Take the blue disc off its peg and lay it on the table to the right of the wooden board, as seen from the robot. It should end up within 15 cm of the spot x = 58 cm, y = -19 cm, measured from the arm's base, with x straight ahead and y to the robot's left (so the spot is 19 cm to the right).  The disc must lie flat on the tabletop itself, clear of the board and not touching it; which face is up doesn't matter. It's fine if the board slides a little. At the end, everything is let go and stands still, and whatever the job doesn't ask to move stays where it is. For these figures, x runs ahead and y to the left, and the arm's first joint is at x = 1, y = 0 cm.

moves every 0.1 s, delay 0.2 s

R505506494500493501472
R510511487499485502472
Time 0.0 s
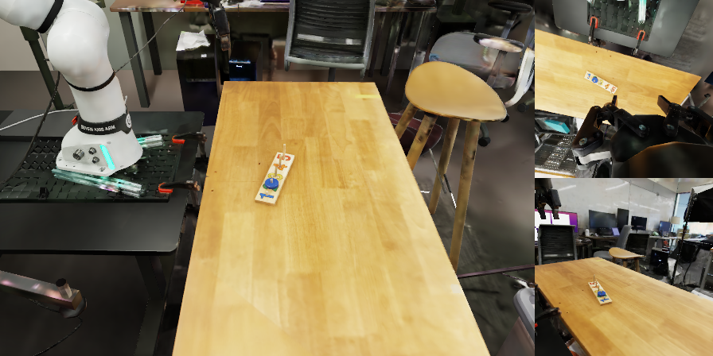C541 R472603498514599498476506597088e351514461

R519522475499479503475
R527530466499476503485
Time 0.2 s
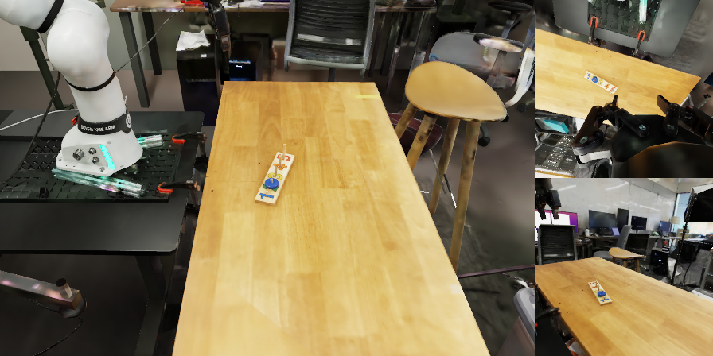C541 R472603497514599498471506596076e352514460

R534541456499475503494
R540548449499474504500
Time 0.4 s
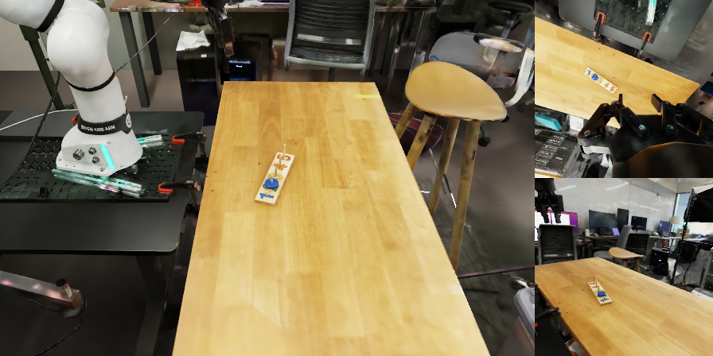C541 R475607493513599499461506592060e356512460

R543553445498474504500
R545556442498474504500
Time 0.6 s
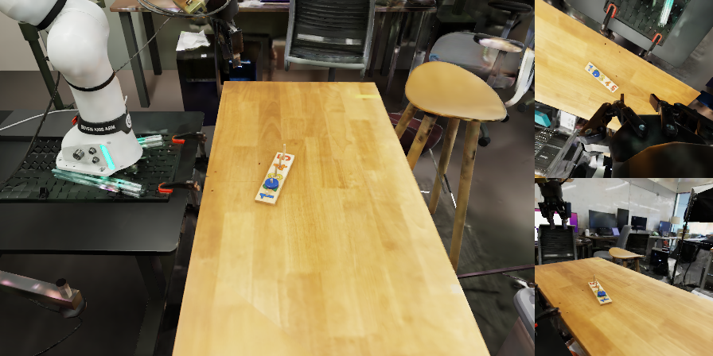C541 R480613487511599501449505586060e363508460

R546558443497475504500
R547558443497474504500
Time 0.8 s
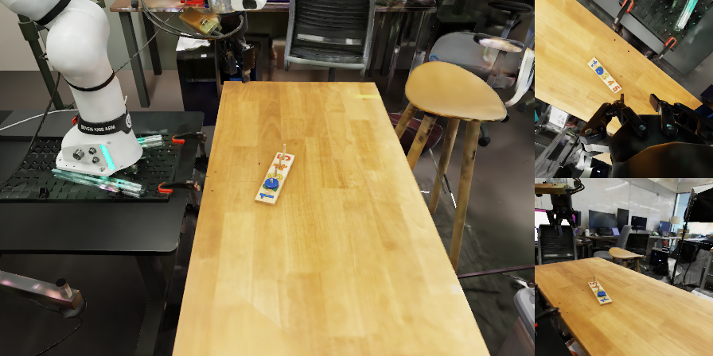C541 R485621479509600502439504579060e373505460

R548560444496474504500
R548563444496474504500
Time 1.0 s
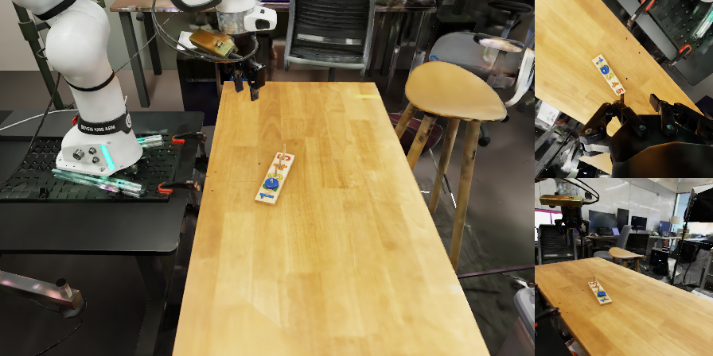C541 R490629471508600503429503571060e385502460

R544562450496474504500
R540561457497474504500
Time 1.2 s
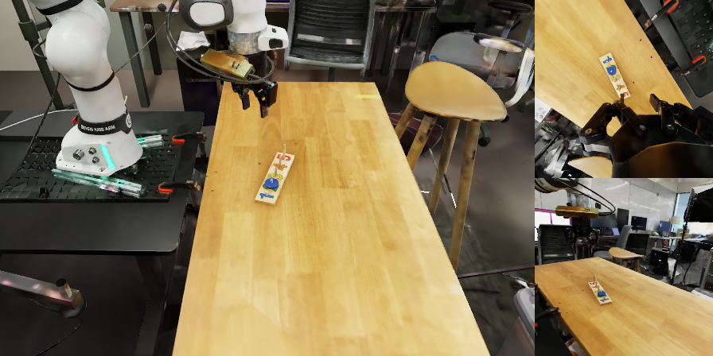C541 R494635465506600503423503563060e395501461

R534555467498474504500
R529548474498474503500
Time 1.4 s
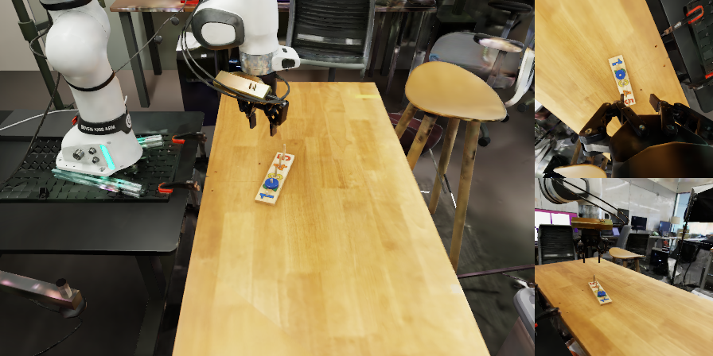C541 R500646456503600501414502550060e411503463

R524538480499482502500
R519529484499489500500
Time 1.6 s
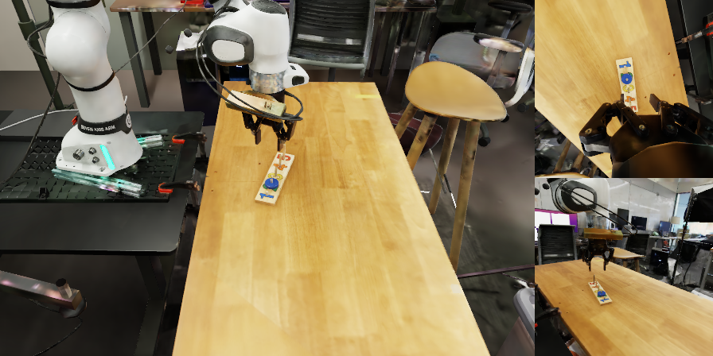C541 R503654453500600501408500539060e422505464

R515517489500495499500
R511507494500497498500
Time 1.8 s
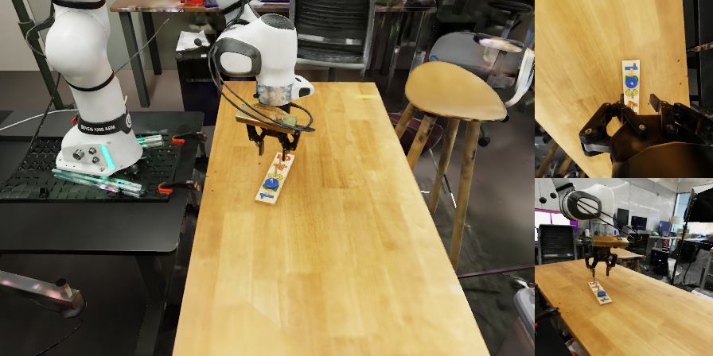C541 R505659450498600500405499532060e429508466

R509501497
R507498498
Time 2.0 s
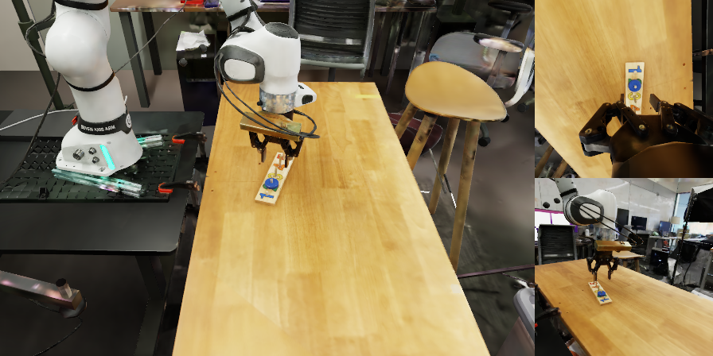C541 R506661449498600499405498531060e432509466

R506498498
R506498498
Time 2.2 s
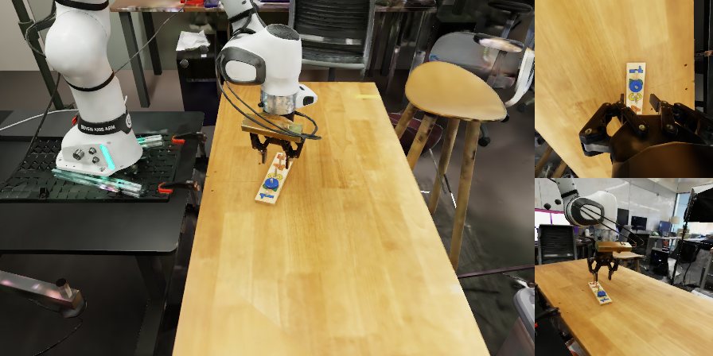C541 R506661449498600499405499530060e432510466

R505498498
R503499499
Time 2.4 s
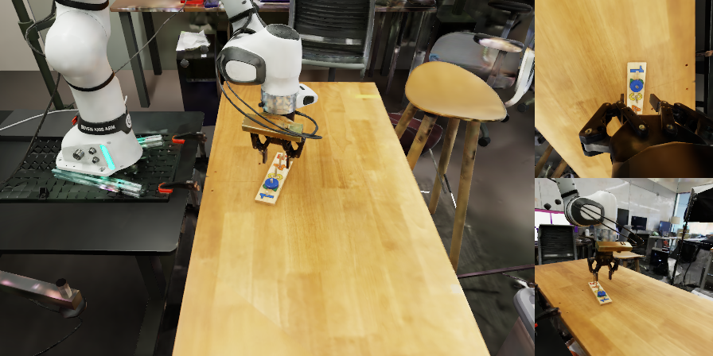C541 R507661449499600499405499530060e432510466

hold
hold
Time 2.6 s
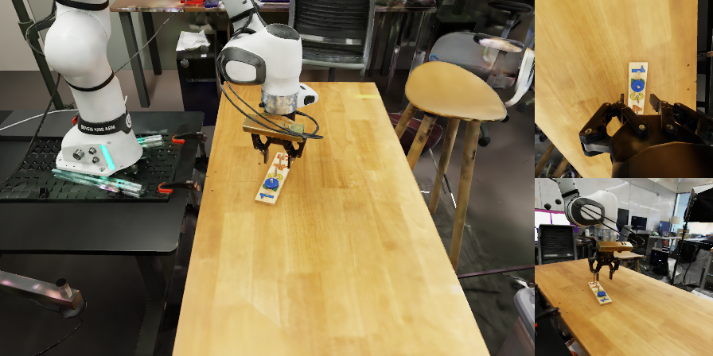C541 R507661449500600499405500530060e432510466

hold
hold
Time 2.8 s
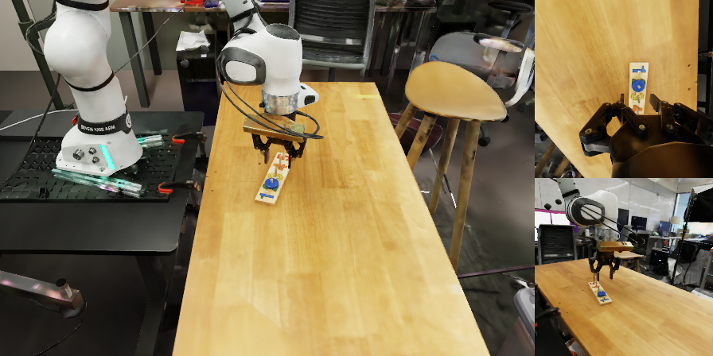C541 R508661449500600500404500530060e432510466

R494508499
R488515498
R487525498500499501500
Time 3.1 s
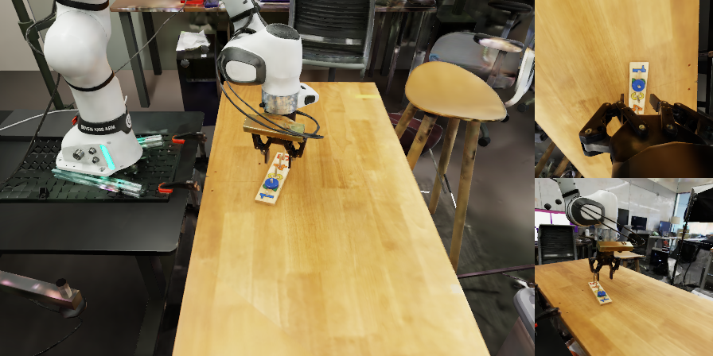C541 R508661449500600500404500530060e433510466

R487530498
R491529499
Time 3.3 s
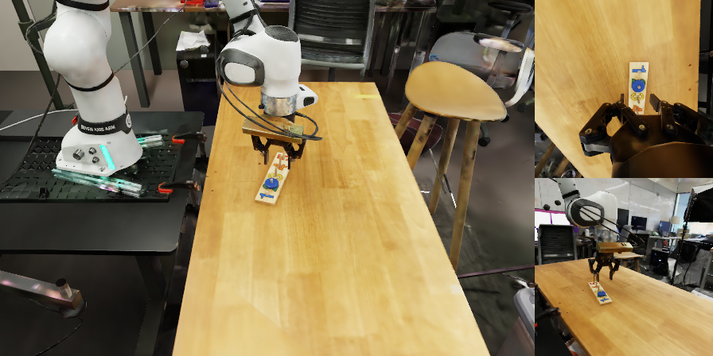C541 R506663449500600500404500530060e434510466

R494526499
R497521499
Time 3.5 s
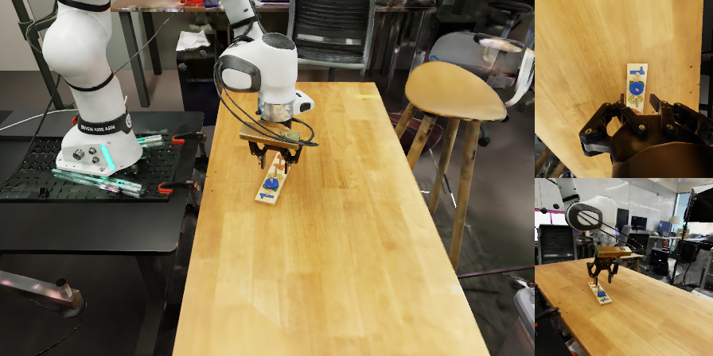C541 R505668448500600500404500529060e437512466

R499517499
R500513499
